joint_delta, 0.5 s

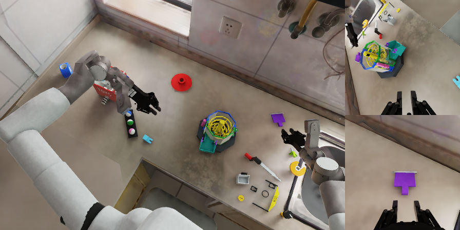R joints 85 48 -114 -65 85 7 15, 650 -256 53, 66 45 -60, 56 -83 0, 29. L joints -114 71 127 -81 -45 -51 -68, 410 266 195, 1 -78 -63, -69 45 -57, 16. Camera 99 26 1024, 36 19 -91, 47 -88 0

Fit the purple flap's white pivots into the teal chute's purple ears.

R485456503551510509503499 L488688493510499447558501
